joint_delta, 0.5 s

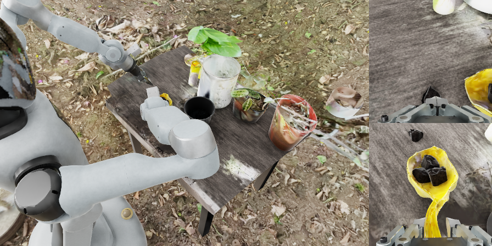R joints -140 -69 87 103 101 -24 21, 484 106 81, 38 44 -82, 87 -47 15, 28. L joints 128 28 -68 -100 -115 21 -19, 544 324 58, 49 -12 -86, -19 -98 2, 0. Camera 118 -563 1048, 34 48 -81, 82 -58 0

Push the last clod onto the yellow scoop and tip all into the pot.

R527482473471475515436472 L507479508508497487501500
